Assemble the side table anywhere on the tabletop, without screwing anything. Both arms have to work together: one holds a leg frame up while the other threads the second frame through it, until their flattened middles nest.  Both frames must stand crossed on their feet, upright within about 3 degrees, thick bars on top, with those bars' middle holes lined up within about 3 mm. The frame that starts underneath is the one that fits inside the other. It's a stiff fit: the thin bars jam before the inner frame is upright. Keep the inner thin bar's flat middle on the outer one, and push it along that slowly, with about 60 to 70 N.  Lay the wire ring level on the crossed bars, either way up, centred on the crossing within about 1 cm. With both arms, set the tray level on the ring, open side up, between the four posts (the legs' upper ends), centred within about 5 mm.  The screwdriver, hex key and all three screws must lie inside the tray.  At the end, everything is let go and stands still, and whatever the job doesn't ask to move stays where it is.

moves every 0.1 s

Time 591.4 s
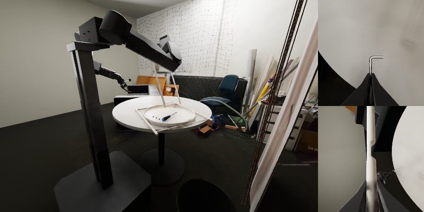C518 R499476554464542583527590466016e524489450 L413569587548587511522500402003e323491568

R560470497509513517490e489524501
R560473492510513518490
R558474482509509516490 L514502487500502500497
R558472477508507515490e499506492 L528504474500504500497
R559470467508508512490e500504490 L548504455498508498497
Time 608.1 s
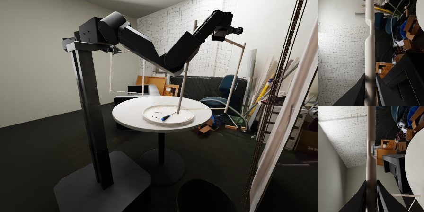C518 R586459456524510597486599493016e515496392 L393463631584517552493598479015e297447553

L492495500
L499488498502501498490
L500488497502501498490
L499486498503500497490
L499485498503500497490
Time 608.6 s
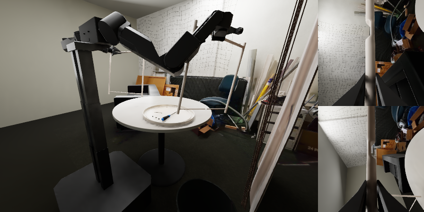C518 R586459456524510597486599493016e515496392 L392464631584518552493597478015e296447552

L500488497502501498490
L499491498
L499494500
L499497500
L500498500
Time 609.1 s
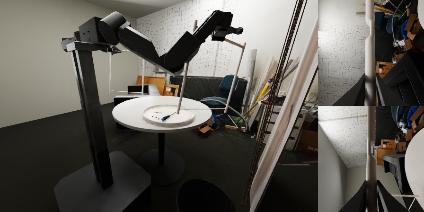C518 R586459456524510597486599493016e515496392 L391461631584516552494598480015e296448552

hold
hold
hold
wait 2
R490501511500498499490 L500500500501499500490
R481500522501496499490 L500500500501498500490
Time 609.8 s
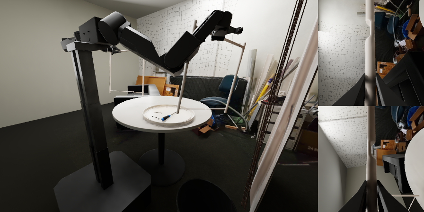C518 R585458456525510596487599493016e515497393 L391460632584515553495598481015e296448552

R464501540502492498490 L500501499500497501490
R454504554504488498490 L501502497
R449504560504487497490 L502500497501498501490
R449503558503488497490 L501499499501497500490
R450500557503488497490e498524544 L501498499501497500490
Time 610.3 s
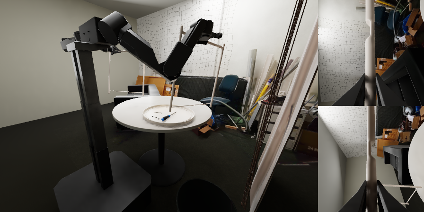C518 R568459476512507599490599494016e514505403 L391461632581516557494598480015e296448552

R448498558504488497490e497523549 L500499499501496500490
R450498559505489496490 L501499498501496501490
R448499557504487496490 L501499497501497501490
R449501557503488497490 L502499497501497500490
R449500557504488498490 L502499498501497500490
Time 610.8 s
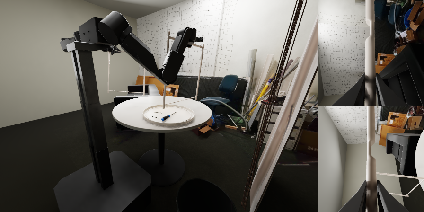C518 R544458504494501600496600499016e513514425 L390461632576516563494598482015e295448551

R448499558504488498490 L501499499501497500490
R448499558504488498490 L501500499500497501490
R449499557504488497490 L502500498501497500490
R449498557504488497490 L502499498
R449499557503488498490 L502501497500499500490
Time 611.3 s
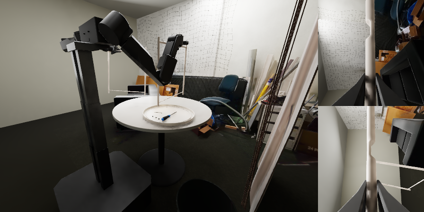C518 R524458527478496597500600504016e509517443 L390460632573515567495599483015e295448551

R449500558503488499490 L501504498
R452501559503489499490 L501502499
R452502559503489499490
R451501559502488499490
R449501559502488500490
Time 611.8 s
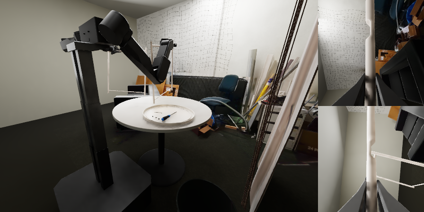C518 R501458555460492591504599510016e502516464 L390460632573516567495598483015e295448551

R450500559502489499490e478491546
R449501559502489499490
R448500559502488499490
R446501558502487499490
R452507532507490498490
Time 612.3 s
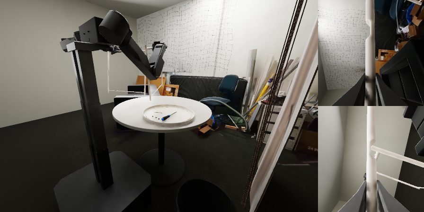C518 R480457580445489583507598518016e494512480 L390460632572516567495598483015e295448551

R458514505512493497490e487515497
R470522476515496497490e491532472
R477528460514497496490
R484528456514499496490
R483523456516499497490
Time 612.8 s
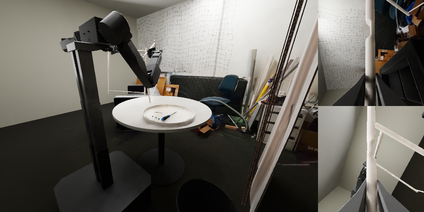C518 R471469568440473575512590542016e488524469 L390461632572516567495598483015e295448551

R484514466514499497490
R486511475510499499490e492516476
R493504488505500500490e499506487
R494500494
R491498498
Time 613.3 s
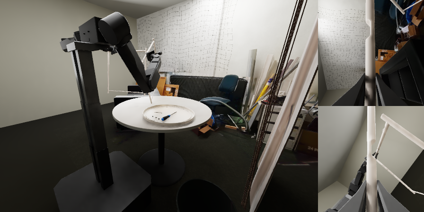C518 R469473560440467573515585551016e487530459 L390461632572516567495598483015e295448551

R490497499
R490497499
R490497499
R491496499
R493496500
R495497500
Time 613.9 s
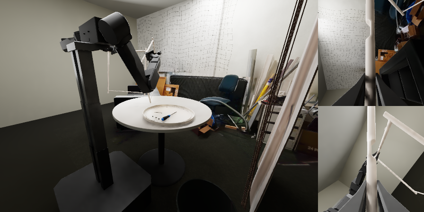C518 R467472559439466572514584552016e486531460 L390461632572516567495598483015e295448551

R498499500
hold
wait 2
L505496499
L509493499
L515490497501500500490
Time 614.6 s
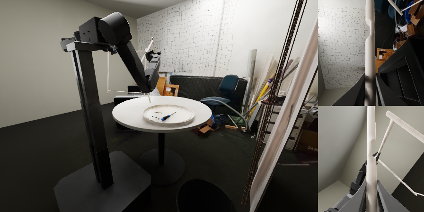C518 R467472559439466572514584552016e485531460 L391462632571518568494598481015e296448552

L521485496
L530485492503502499490
L535487491503502499490
Re506497498 L542490489502503499490
Re507497498 L546495487501503500490
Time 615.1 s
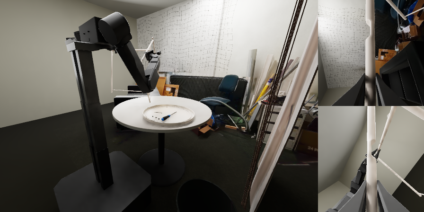C518 R466472560440465571513584553016e485531460 L404458630571515569495598483015e303445559

L547498487
R504500500 L547501486
R506499500 L545501487
R505498501 L545500487
R504497504499501500490 L545502487
